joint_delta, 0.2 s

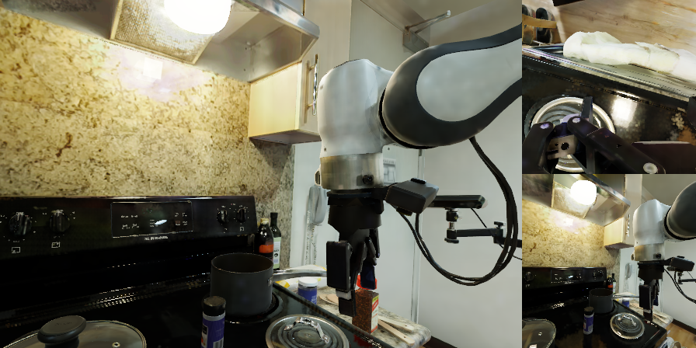R joints -1 -22 14 -138 2 110 23, 393 87 240, -9 -8 -99, 18 98 -10, 88. Camera 344 513 418, 47 -88 1, -88 -47 5

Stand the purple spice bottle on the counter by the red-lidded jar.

R484596497602474496494500
